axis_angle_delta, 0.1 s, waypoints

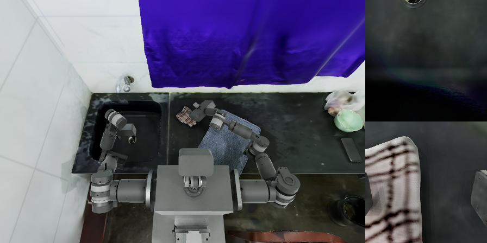R 569 -21 44, 51 50 -70, 71 -70 1, 67. L 368 406 16, -2 -3 -100, 0 -100 3, 86. Camera -122 36 1208, 46 1 -89, 0 -100 -1

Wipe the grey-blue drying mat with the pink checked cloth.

right position: 0.0 0.0 -0.2; rotation: -0.05 0.84 -0.55 0.4; gripper: 6.6
left position: 0.1 0.0 0.1; rotation: 0.02 -1.00 0.03 0.1
